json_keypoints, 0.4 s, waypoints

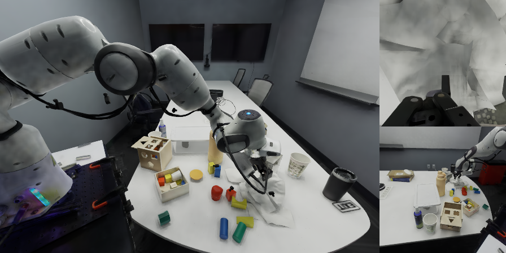R 752 -308 100, 38 -9 -92, 28 96 2, 56. Camera 211 -532 595, 50 74 -45, 83 -56 0
{"arm": {"points": [706.6, -296.4, 211.1, 741.2, -344.2, 99.9, 762.4, -271.0, 101.1]}}

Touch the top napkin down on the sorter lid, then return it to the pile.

{"arm": {"points": [713.0, -297.4, 206.6, 748.7, -344.4, 96.0, 768.3, -274.7, 96.4]}}
